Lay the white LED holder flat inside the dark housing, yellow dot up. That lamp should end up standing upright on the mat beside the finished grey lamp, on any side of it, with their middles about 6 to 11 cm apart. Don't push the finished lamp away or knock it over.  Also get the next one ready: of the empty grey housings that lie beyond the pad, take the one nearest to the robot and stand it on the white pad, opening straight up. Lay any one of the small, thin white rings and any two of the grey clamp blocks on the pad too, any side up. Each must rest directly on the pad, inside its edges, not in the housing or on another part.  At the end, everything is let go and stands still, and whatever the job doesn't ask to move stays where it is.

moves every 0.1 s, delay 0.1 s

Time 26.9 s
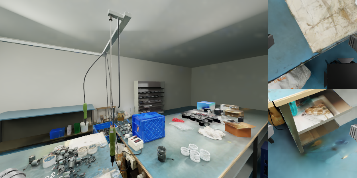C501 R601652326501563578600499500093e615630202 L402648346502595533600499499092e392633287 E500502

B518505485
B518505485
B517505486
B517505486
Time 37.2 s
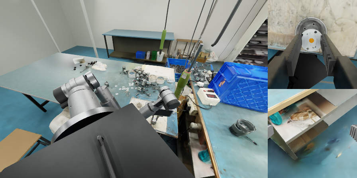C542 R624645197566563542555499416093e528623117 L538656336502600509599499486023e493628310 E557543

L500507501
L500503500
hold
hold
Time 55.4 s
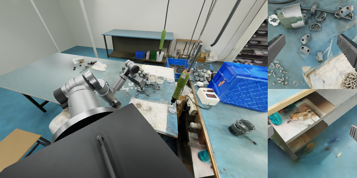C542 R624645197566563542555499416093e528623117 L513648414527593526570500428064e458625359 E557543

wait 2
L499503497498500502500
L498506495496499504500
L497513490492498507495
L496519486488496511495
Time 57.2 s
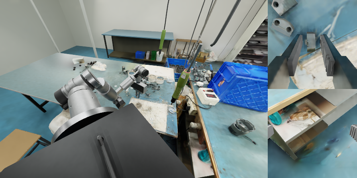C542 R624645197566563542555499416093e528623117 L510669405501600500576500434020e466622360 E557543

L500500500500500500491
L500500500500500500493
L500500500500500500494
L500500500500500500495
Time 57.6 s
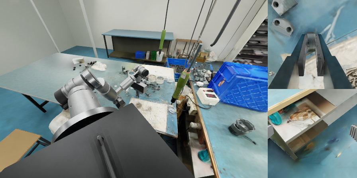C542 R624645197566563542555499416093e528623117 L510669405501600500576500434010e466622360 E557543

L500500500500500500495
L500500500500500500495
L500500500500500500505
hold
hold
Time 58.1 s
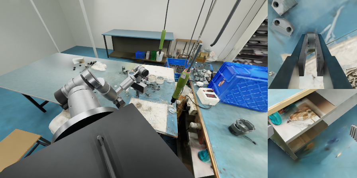C542 R624645197566563542555499416093e528623117 L510669405501600500576500434009e466622360 E557543

hold
L500496500
L500491499
L501483494
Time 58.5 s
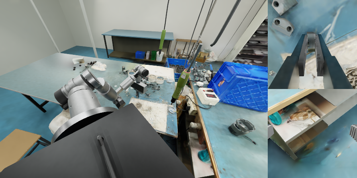C542 R624645197566563542555499416093e528623117 L510668405501600500575500434009e466622360 E557543

L503476488
L505478473
L508482460
L510491449
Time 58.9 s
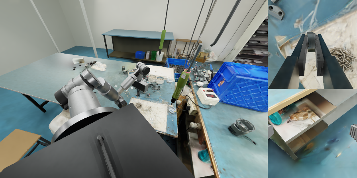C542 R624645197566563542555499416093e528623117 L512659396501600501575500434009e470623358 E557543

L510498444
L510500443
L510501443
L510501443
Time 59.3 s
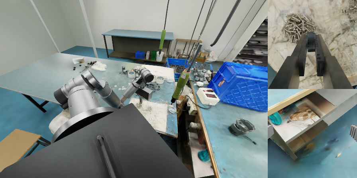C542 R624645197566563542555499416093e528623117 L516657373501600501576500434009e476628345 E557543

L510501444
L509507450
L507513457
L505517472e489508485
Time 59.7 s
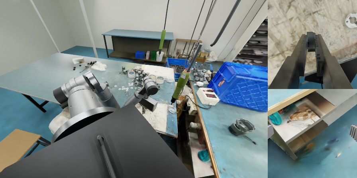C542 R624645197566563542555499416093e528623117 L520659350501600501575500434009e478633331 E557543

L502520485e485507494
L500516494
L500510498
L499507500
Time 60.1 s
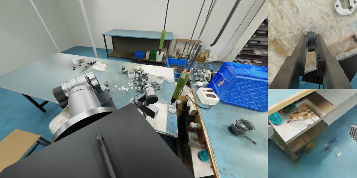C542 R624645197566563542555499416093e528623117 L522666344501600500575499434009e474635326 E557543

L499506500
L500503500500500500515
L500500500500500500515
L500500500500500500508
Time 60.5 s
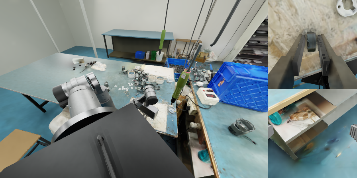C542 R624645197566563542555499416093e528623117 L522668344501600500575499434020e473636326 E557543

hold
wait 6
L500496500
L500491500
L499481505500501500500
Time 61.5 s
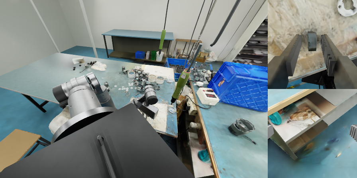C542 R624645197566563542555499416093e528623117 L521667344501600500575499434024e473635327 E557543

L498474510500502500500
L495478528500506500500
L491484544500510500500
L489491553500511500500
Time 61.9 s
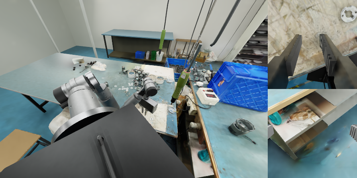C542 R624645197566563542555499416093e528623117 L520658352501600500570499429024e477632334 E557543

L488497557500511500500
L487499559500511500506
L487499559500512500506e474482546
L488499559501512500505e473479544
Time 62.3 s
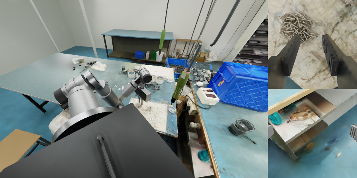C542 R624645197566563542555499416093e528623117 L514657377501600499556499417028e470626352 E557543

L488499558501512500500
L488500555500511500500
L488501553500510500500
L491506541500508500500
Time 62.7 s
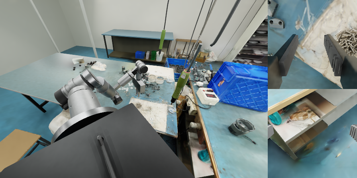C542 R624645197566563542555499416093e528623117 L509657401500600500539500408032e461617368 E557543

L493510531500506500500
L496511517500503500500
L498510506
L500505502
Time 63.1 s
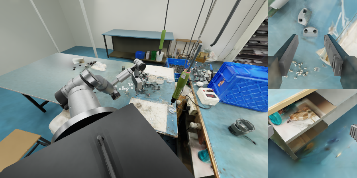C542 R624645197566563542555499416093e528623117 L506661413501600500533500405032e457613373 E557543

hold
hold
hold
L500505500
L500510501
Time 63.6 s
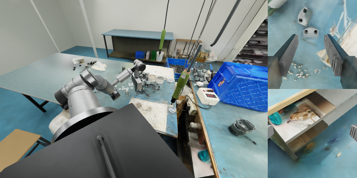C542 R624645197566563542555499416093e528623117 L506662413501600500533500406032e457613373 E557543

L499514500500500500505
L499517500500500500505
L500514500
L500508500
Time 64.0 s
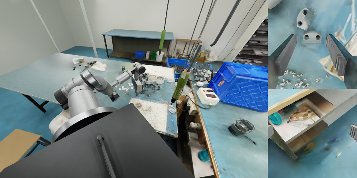C542 R624645197566563542555499416093e528623117 L506668413501600500533500406037e456615372 E557543

L500504500500500500495
L500501500500500500495
L500500500500501500489
L500500500500501500489
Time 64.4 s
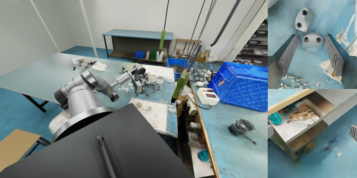C542 R624645197566563542555499416093e528623117 L506670413501600500533500405031e456615371 E557543

L500500500500500500489
L500500499500500500489
L500500500500500500489
L500500500500500500495
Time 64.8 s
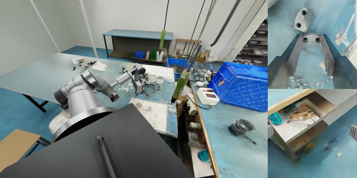C542 R624645197566563542555499416093e528623117 L506670413501600500532500405022e456615371 E557543

L500500500500500500495
L500500500500500500495
L500500500500500500505
hold
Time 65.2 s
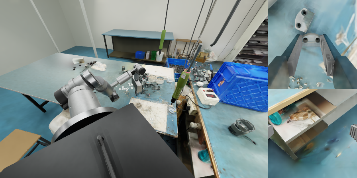C542 R624645197566563542555499416093e528623117 L506670413501600500532500405022e456615371 E557543

hold
L500495500
L500490499
L502481492500499500500
L504474485
L508478468500497500500
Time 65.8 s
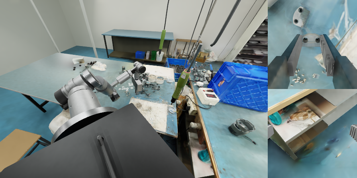C542 R624645197566563542555499416093e528623117 L506664411500600500533500406022e457615371 E557543

L512484453500495500500
L514493445500496500500
L515499441500496500500
L514501440500495500500
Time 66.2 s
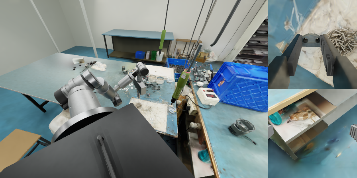C542 R624645197566563542555499416093e528623117 L512658390501600501540500408022e463621363 E557543

L514501440500495500500
L514505444499496500500
L513509450499496500500
L508517465
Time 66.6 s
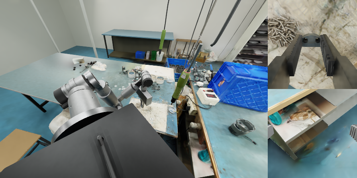C542 R624645197566563542555499416093e528623117 L518659366501600500547500412022e470628350 E557543

L505522479
L502517491
L500512497
L500509499
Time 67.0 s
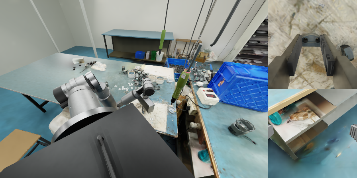C542 R624645197566563542555499416093e528623117 L520666357501600500548499412022e469632343 E557543

L500506500e494500503
L500503500500499500515e495499504
L500501501500499500515
L500500500500500500507
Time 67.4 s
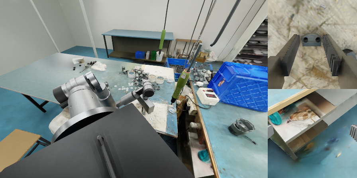C542 R624645197566563542555499416093e528623117 L520669358501600500548499412033e467632343 E557543

hold
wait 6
L499496501
L499492501
L500482505501502501500
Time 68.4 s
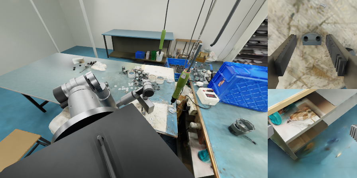C542 R624645197566563542555499416093e528623117 L520668358501600500548500412036e468632344 E557543

L500474510501504501500
L501474526501511503504
L500476540502518506500
L499484551504522507507
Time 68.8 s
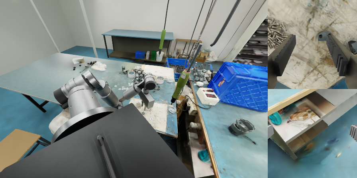C542 R624645197566563542555499416093e528623117 L520658365497600501536503407039e472626352 E557543

L499492558504524507505e492466548
L499494559504524508506e491464545
L499494560504524508505
L499495559504524508507
